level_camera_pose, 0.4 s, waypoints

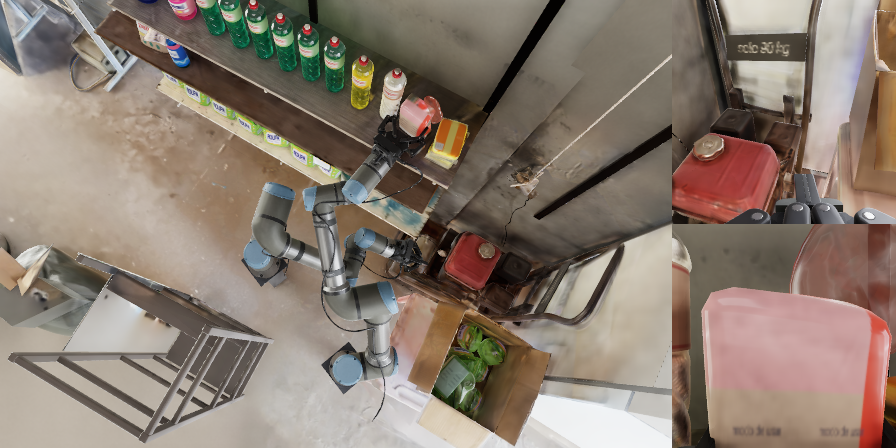R 248 1254 680, 64 -13 76, 76 0 -65, 87. L 359 1798 325, 85 47 -25, -28 -1 -96, 0. Camera 2099, 0 96 26, 100 0 0
R562813420564487576576500435087 L590949331585547475472499404000

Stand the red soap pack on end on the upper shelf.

R562814420563478574576500435088
